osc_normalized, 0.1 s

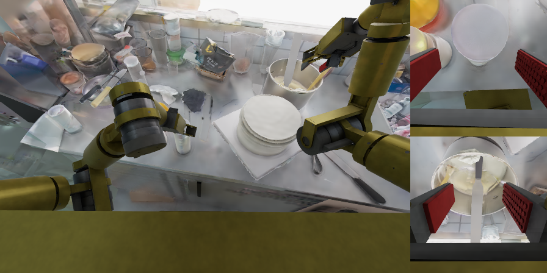R 596 -388 328, 46 -6 -89, 14 99 0, 55. L 413 84 185, 42 -9 -90, -21 -98 -1, 80. Base. Head 0 57. Camera 60 0 707, 54 -2 -84, 0 -100 3

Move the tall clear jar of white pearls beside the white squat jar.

[0.000, 0.000, 0.000, 0.000, 0.000, 0.000, -0.33, -0.023, -0.004, 0.103, -0.006, 0.005, 0.001, -0.99, 0.000, 0.000, 0.000, 0.000, 0.000]
